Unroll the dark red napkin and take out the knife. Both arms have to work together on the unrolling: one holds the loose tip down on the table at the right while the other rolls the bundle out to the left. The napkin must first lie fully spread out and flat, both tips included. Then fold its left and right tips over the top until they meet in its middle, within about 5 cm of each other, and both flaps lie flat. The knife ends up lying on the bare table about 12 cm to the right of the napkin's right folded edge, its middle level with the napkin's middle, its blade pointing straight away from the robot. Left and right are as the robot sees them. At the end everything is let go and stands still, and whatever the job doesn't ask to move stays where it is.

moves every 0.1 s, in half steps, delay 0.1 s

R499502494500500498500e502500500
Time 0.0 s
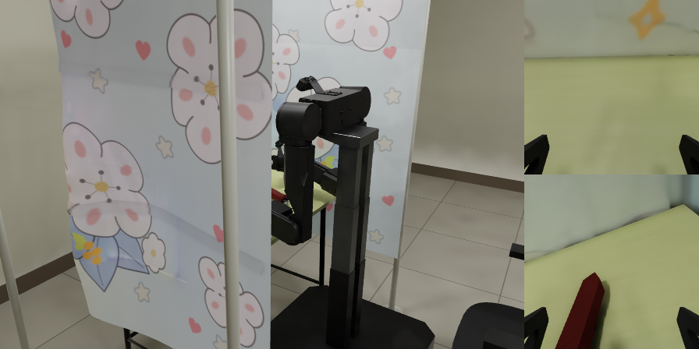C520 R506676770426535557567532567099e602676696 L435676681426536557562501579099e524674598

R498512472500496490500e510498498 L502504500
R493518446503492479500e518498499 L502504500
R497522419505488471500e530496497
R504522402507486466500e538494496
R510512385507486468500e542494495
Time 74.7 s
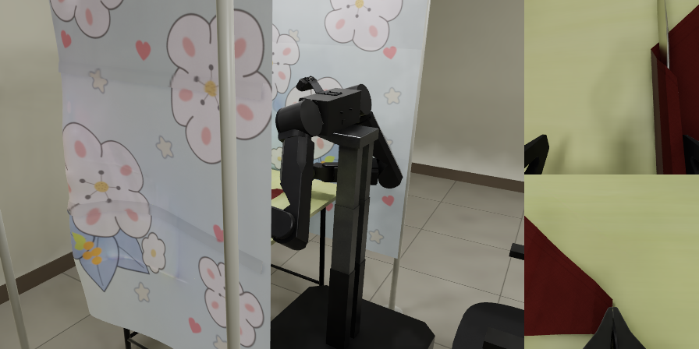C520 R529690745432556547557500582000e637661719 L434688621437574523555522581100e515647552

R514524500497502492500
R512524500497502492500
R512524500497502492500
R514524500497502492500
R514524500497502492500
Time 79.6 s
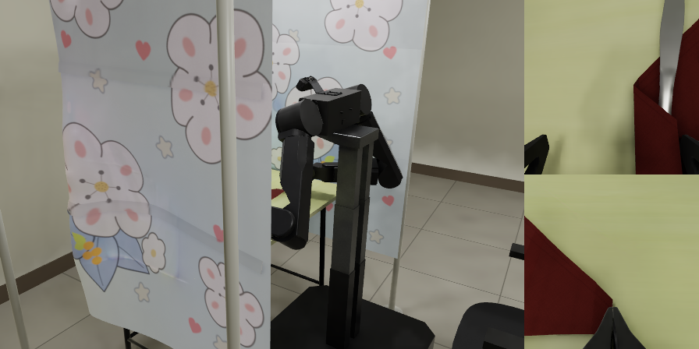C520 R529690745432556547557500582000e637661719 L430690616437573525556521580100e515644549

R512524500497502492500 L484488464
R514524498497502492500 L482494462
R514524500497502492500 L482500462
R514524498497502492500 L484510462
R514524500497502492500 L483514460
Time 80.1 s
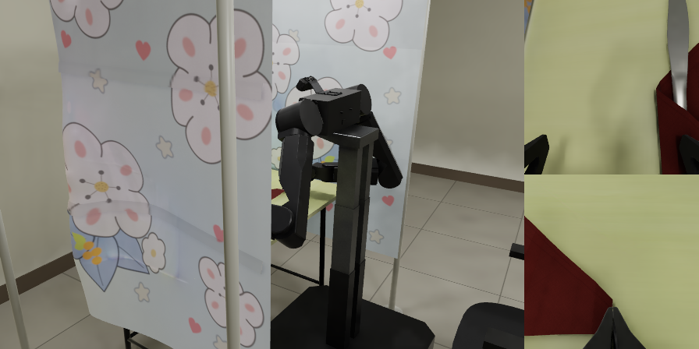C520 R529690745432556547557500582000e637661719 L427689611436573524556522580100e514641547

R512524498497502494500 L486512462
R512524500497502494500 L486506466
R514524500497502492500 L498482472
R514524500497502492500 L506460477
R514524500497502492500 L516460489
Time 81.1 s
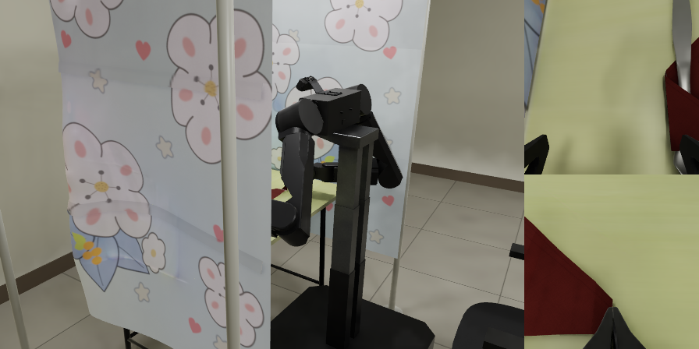C520 R529690745432556547557500582000e637661719 L431683608437574523556522580100e516637543

R514524498497502492500 L516494497
R512524498497502492500 L517494495
R514524498497502492500 L511498494
R512524498497502494500 L505500493
R514524498497502494500 L501500492
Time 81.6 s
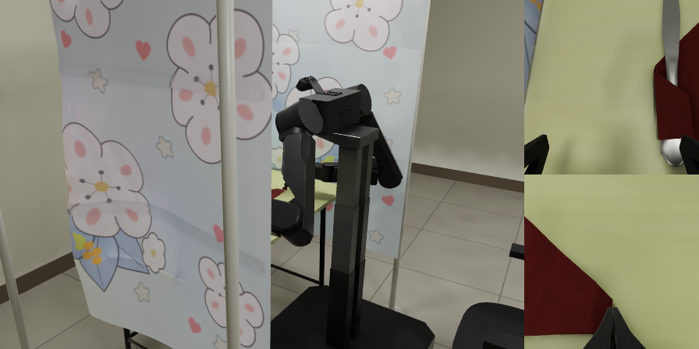C520 R529690745432556547557500582000e637661719 L433682609437574524556522580100e518637543

R514524498497502492500 L501500492
R514524500497502492500 L501500492
R512524498497502492500 L501500494
R514524498497502492500
R514524498497502492500
R512524498497502494500
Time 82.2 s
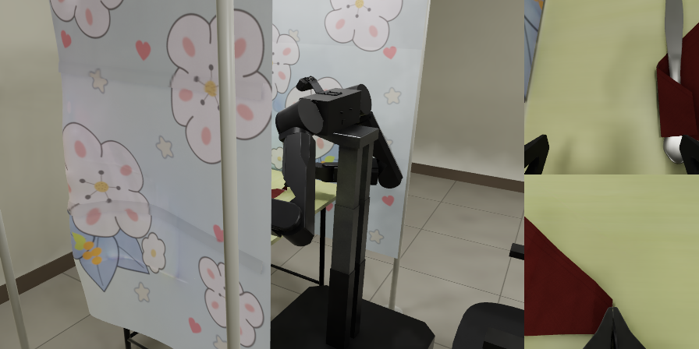C520 R529690745432556547557500582000e637661719 L433683607437574523556522580100e518638544

R514524498497502494500
R514524498497502492500 L501508528
R514524498497502492500 L503516558
R512524498497502492500 L506522586
R514524498497502492500 L497518567508502501500
R514524498497502494500 L495524533
R514524498497502494500 L500536512
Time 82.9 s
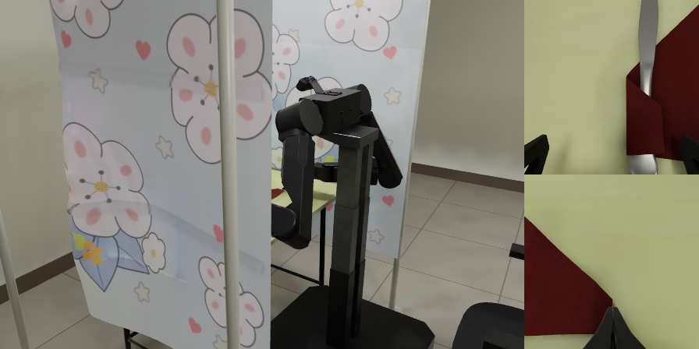C520 R529690745432556547557500582000e637661719 L435687617437574523556523580100e517644549

R514524498497502492500 L499544508
R514524498497502492500 L488526498
R512524498497502492500 L477510485
R514524498497502492500 L472502476
R512524498497502494500 L471504470
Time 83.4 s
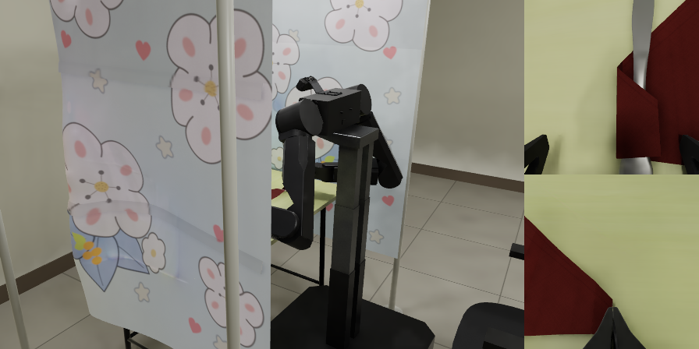C520 R529690745432556547557500582000e637661719 L435692617438575524557521580100e518645549

R514524498497502494500 L471504468
R514524498497502492500 L473502470
R514524498497502492500 L475500474
R514524498497502492500 L476498476
R514524498497502492500 L478500477
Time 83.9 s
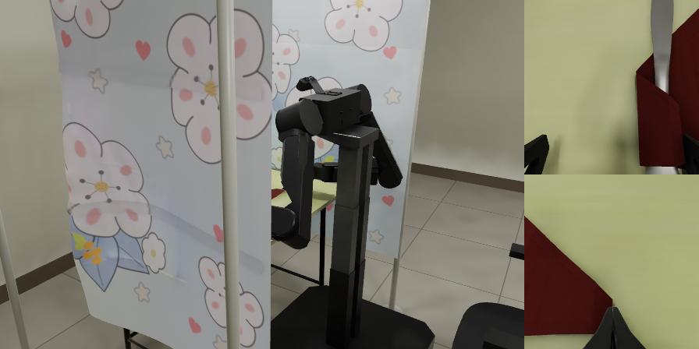C520 R529690745432556547557500582000e637661719 L432692614438574525557521579100e516643548

R514524498497502492500 L480496475
R512524498497502492500 L477492471496496501500
R514524498497502492500 L475486468496496503500
R514524498497502494500 L474484464494494503500
R514524498497502494500 L476488467494494503500
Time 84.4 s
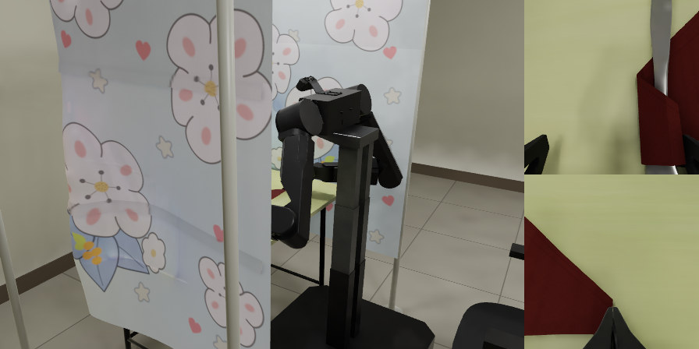C520 R529690745432556547557500582000e637661719 L431690613438574526557520580100e516642547

R514524498497502492500 L481496473496496501500
R514524498497502492500 L496506488
R512524498497502492500 L496506490
R512524498497502492500 L494504491
R512524498497502494500 L494504491
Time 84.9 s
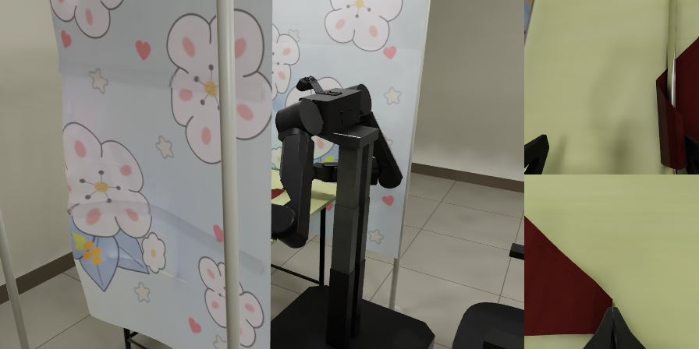C520 R529690745432556547557500582000e637661719 L428689610437574523555522580100e515640546

R512524498497502494500 L495504493
R514524498497502492500 L497502496
R514524498497502492500
R514524498497502494500
R514524498497502494500
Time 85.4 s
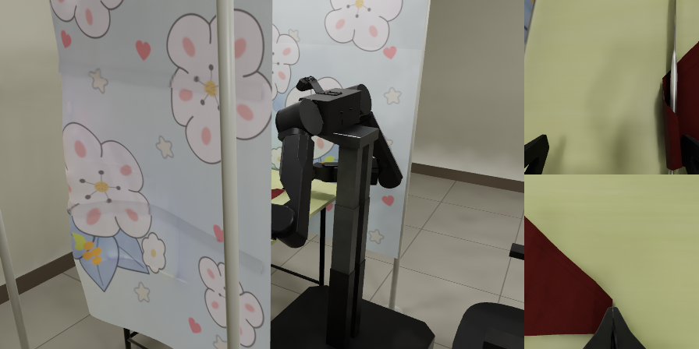C520 R529690745432556547557500582000e637661719 L428689609437574523555522580100e514640546

R514524498497502492500 L495502493
R514524498497502492500 L490502485
R512524498497502492500 L486504478
R514524498497502492500 L488504478
R512524498497502494500 L502488486
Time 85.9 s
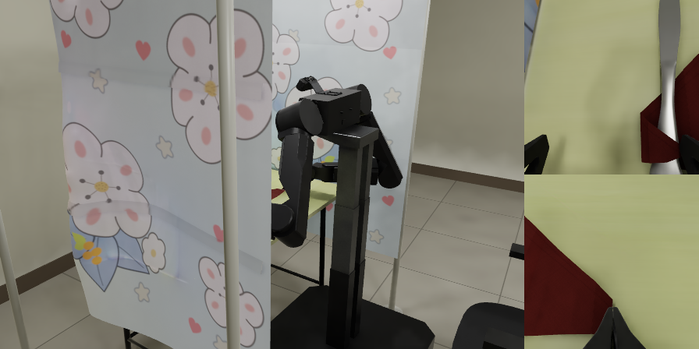C520 R529690745432556547557500582000e637661719 L426690607437574523555522580100e514638545

R512524498497502494500 L511468494
R514524498497502492500 L519464507
R514524498497502492500 L523468519
R514524498497502492500 L525482516
R512524498497502494500 L522488513
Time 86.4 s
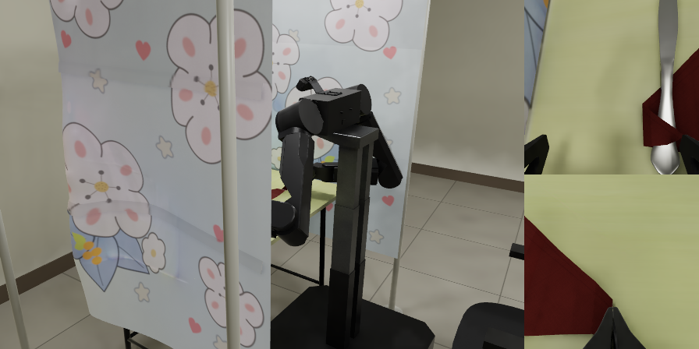C520 R529690745432556547557500582000e637661719 L429685606437575522555522580100e516636543

R512524498497502494500 L520488511
R514524498497502492500 L520490511
R514524498497502492500 L522492511
R514524498497502494500 L522492511
R512524498497502494500 L518494509
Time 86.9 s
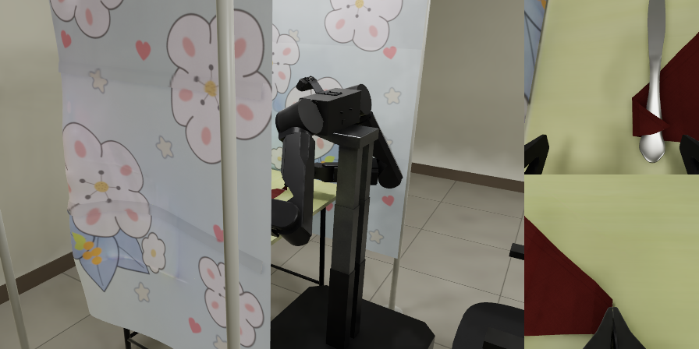C520 R529690745432556547557500582000e637661719 L432683606437575522556522580100e517636542

R514524498497502492500 L511496508
R514524498497502492500 L507496507
R512524498497502492500 L507498505
R514524498497502492500 L507498505
R512524498497502494500 L507498507
R514524498497502494500 L507498505
R514524498497502492500 L503498504
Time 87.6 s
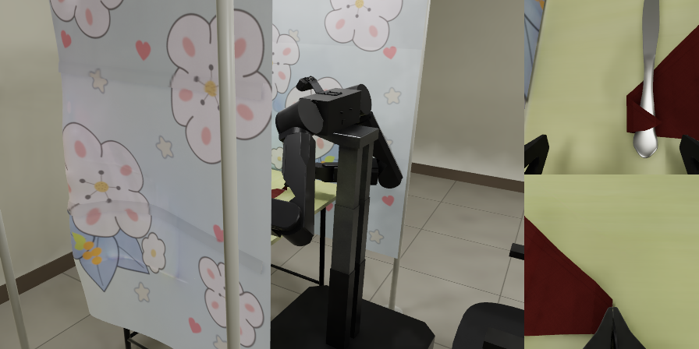C520 R529690745432556547557500582000e637661719 L433683607437574523556522580100e519636542

R514524498497502492500
R514524498497502492500
R512524498497502492500
R512524498497502492500
R514524498497502494500
R514524498497502494500
R514524498497502492500
R514524498497502492500
R512524498497502492500
R512524498497502492500 L503508506508510501460
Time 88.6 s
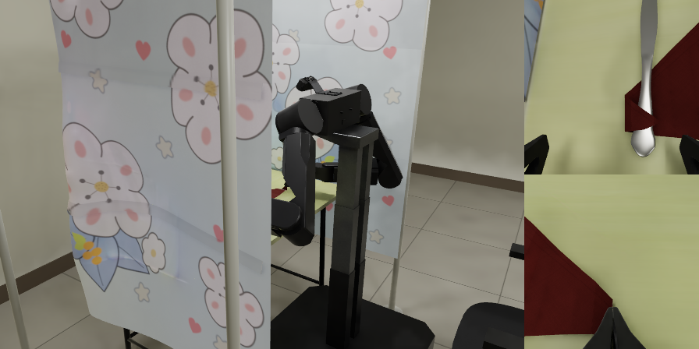C520 R529690745432556547557500582000e637661719 L433683607437574523556522580100e519635542

R512524498497502494500 L508516509518520501460
R512524498497502494500 L511530492518520497473
R514524498497502492500 L507540479514518496494
R514524498497502492500 L501532484514520496500
R514524498497502494500 L499530484516520497500
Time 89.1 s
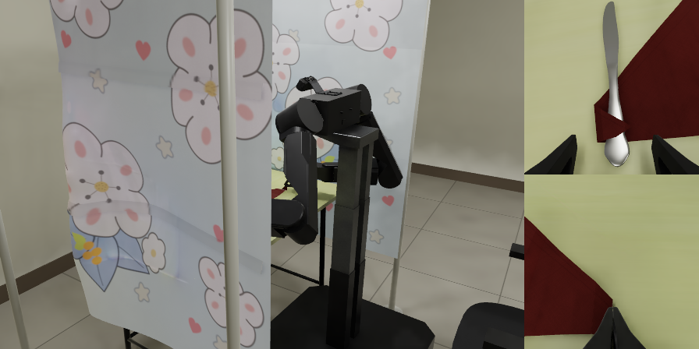C520 R529690745432556547557500582000e637661719 L437686613444565551572508569057e520633540

R512524498497502494500 L499532484516520497500
R514524498497502492500 L501536482514518496500
R514524498497502492500 L497528480505508495500
R514524498497502492500 L495528481
R514524498497502492500 L494520491
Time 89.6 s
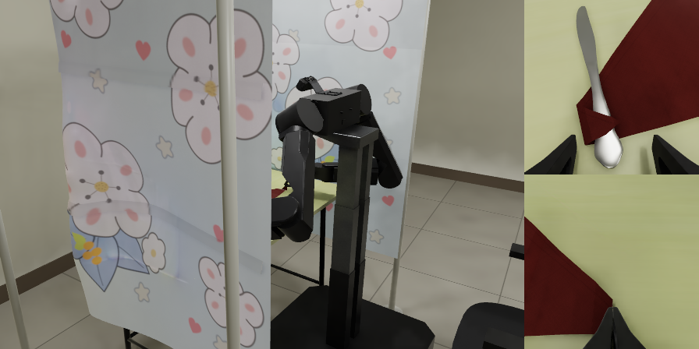C520 R529690745432556547557500582000e637661719 L438690612452559565580500560057e517630539

R512524498497502492500 L497522494
R512524498497502494500 L497522494
R512524498497502494500 L493520497
R514524498497502492500 L489518498
R514524498497502492500 L490512500
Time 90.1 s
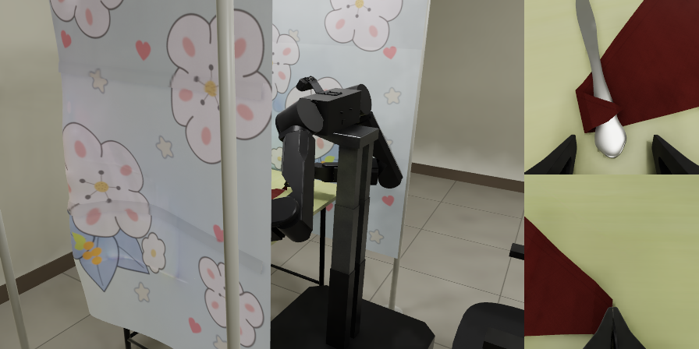C520 R529690745432556547557500582000e637661719 L438694611452560564580500560057e516630539

R514524498497502494500 L494508499
R514524496497502494500 L494504499
R514524498497502492500 L494504499
R514524498497502492500 L494504499
R512524498497502492500 L494504499
R512524496497502492500 L496502501
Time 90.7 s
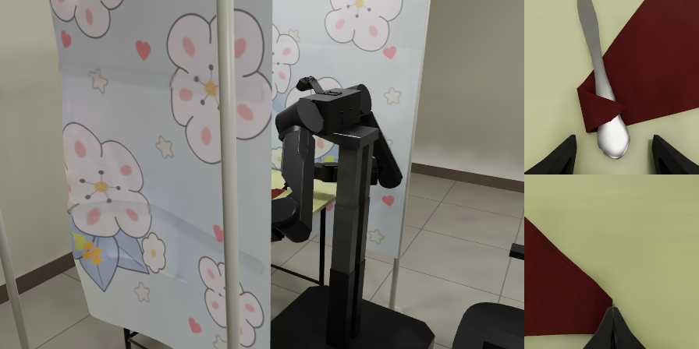C520 R529690745432556547557500582000e637661719 L438695610452560564580500560057e516630539

R512524496497502494500
R512524498495502495500
R514524498495502493500
R514524498497502494500 L498500502500500500460
R512524498497502494500 L499500506500500500460
R514524498497502492500 L499500504500500500460
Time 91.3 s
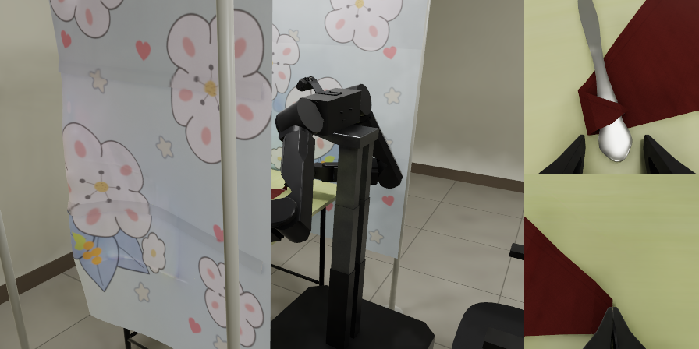C520 R529690745432556547557500582000e637661719 L437695611452560564580500560025e516631540

R512524498497502492500 L500500502500500500476
R512522498497502494500 L500500502500500500476
R512524496497502494500 L500500502500500500476
R512524498497502492500 L498482498500488500490
R514524498497502492500 L497464494500474500490
R512524496497502494500 L495458483502480502490
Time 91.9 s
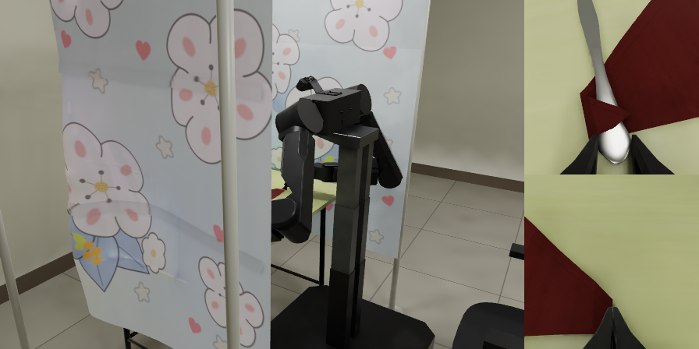C520 R529690745432556547557500582000e637661719 L435694610446562557574501568025e516631540

R512524496495502495500 L492452477
R514524496495502493500 L483484458
R514524498497502492500 L472504452
R512524498497502494500 L474524452
R512524498497502494500 L477528455
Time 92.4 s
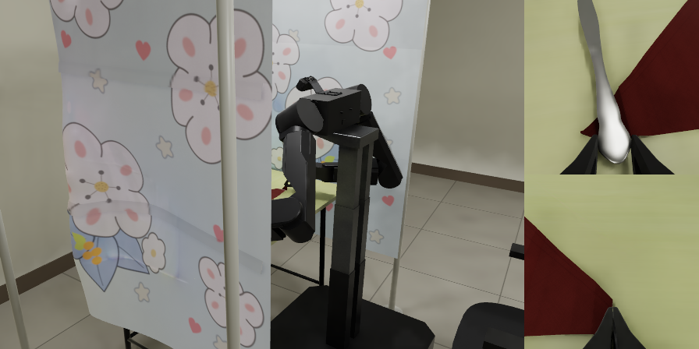C520 R529690745432556547557500582000e637661719 L432692603444560558572500569025e518629538

R514524498497502492500 L488476478
R512524498497502492500 L496424499
R512524496497502494500 L498420514501506506490
R512524496497502494500 L504460512501508504490
R512524498497502494500 L504492501
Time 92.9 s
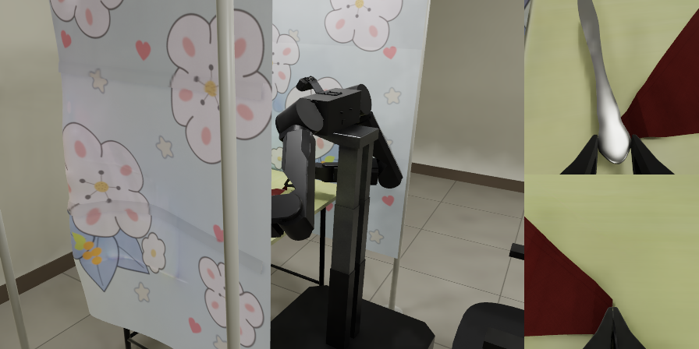C520 R529690745432556547557500582000e637661719 L430683602444559558572500570025e518627537

R512524498497502492500 L506498497
R514524498497502492500 L506498497
R512524496495502495500 L506498497
R512524496497502494500 L504498497
R512524498497502492500
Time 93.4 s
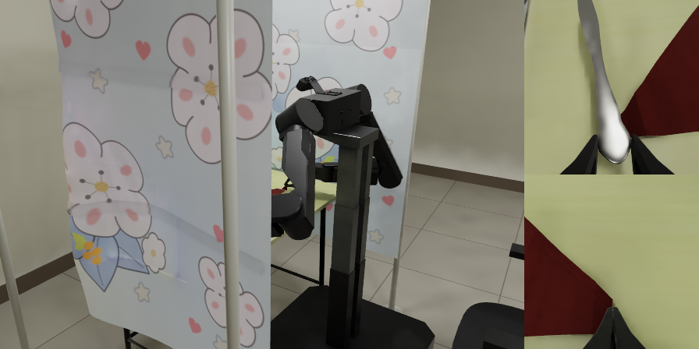C520 R529690745432556547557500582000e637661719 L431684602445560558572500569025e518626537

R514524498497502492500 L500496502
R512524496497502494500
R512524496497502494500
R514524496497502492500
R514524498497502492500
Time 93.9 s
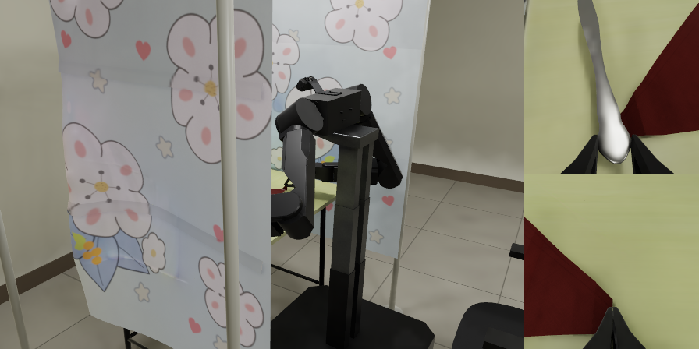C520 R529690745432556547557500582000e637661719 L431683602445560558572500569025e518626536

R512524496495502495500
R519516505490514485540 L511494516
R527508516484526478540 L524490535
R519496527493518493540 L535486551
R507488531497504507521 L539488554
R518498536499502504508 L539492552
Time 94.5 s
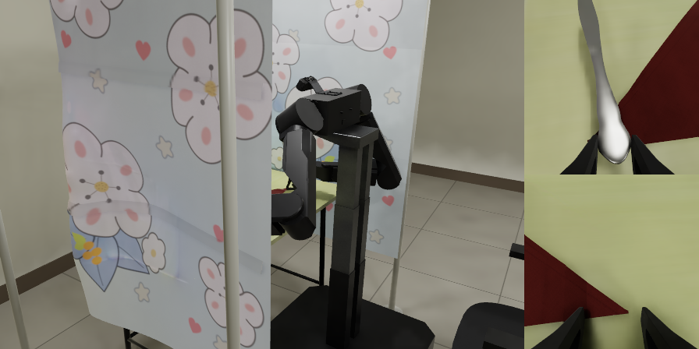C520 R534694749444568548565500576049e637662718 L435680609445560557572500569025e520627537

R523502541 L535488555502504502490
R516504522 L533484555
R511504508 L531484554
R504500501 L520488537
R503484504 L516488536
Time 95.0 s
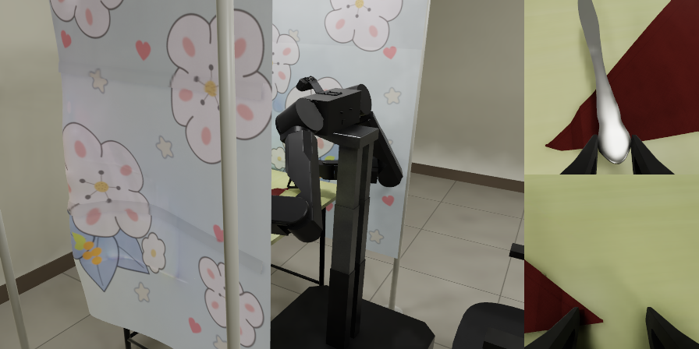C520 R537694754444566550566499575050e639660721 L444679618447562558574500568025e523630538

R503472504 L509488533
R501462506 L515486540505502503490
R499464504 L507486533505502503490
R494470501 L499490520
R491474497 L492492511
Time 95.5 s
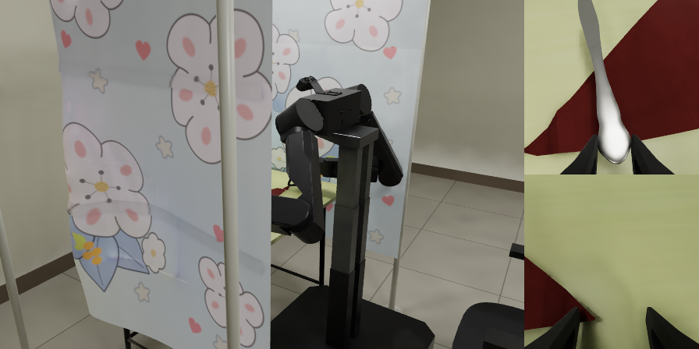C520 R537691753445568549566499575050e639659722 L447678623447562558574500567025e525633539

R487474494 L491494509
R486474490 L493494509
R482474489 L495498507
R480474489
R482478489
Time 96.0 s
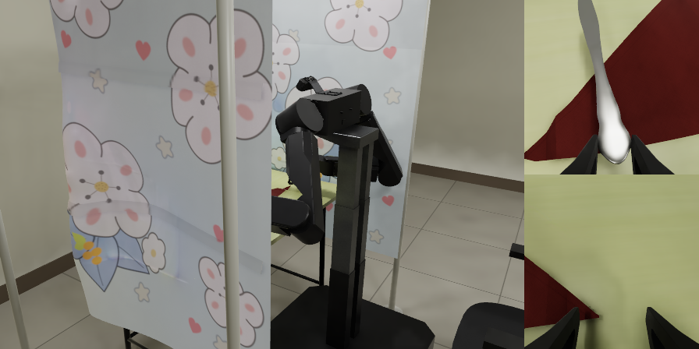C520 R537688753446568550566497575050e639659722 L446677624447561559574500567025e524634540

R484482490
R486486490
R487486492
R487486492
R487486494
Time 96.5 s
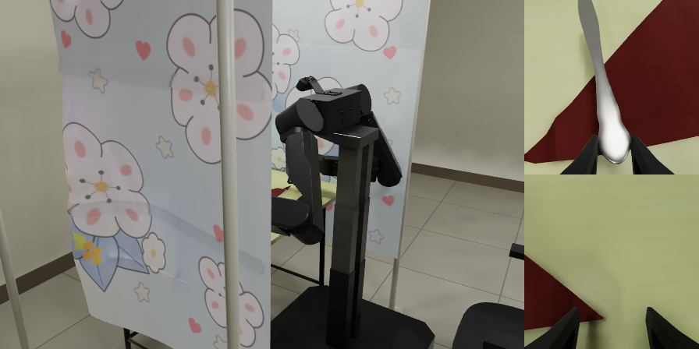C520 R537688752446568550566498575050e638660722 L446677624446561559574500567025e524634540

R491490495
R495496497
R498498498
hold
hold
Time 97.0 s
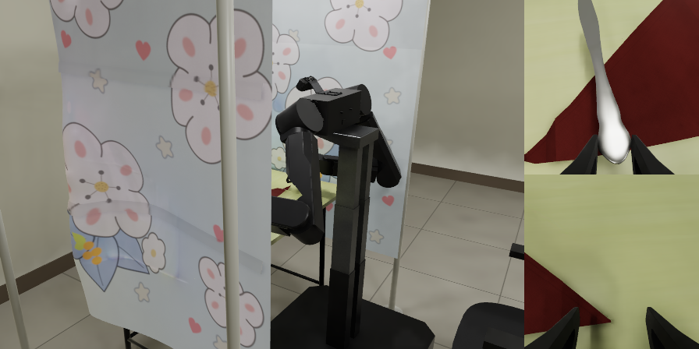C520 R535687752444567549566499575050e637660721 L446677624446560559574500567025e524634540

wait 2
R491512491500492500500
R485522484500484500500
R487528484499486496500
R502534498501494494500
R505532505
R509532507
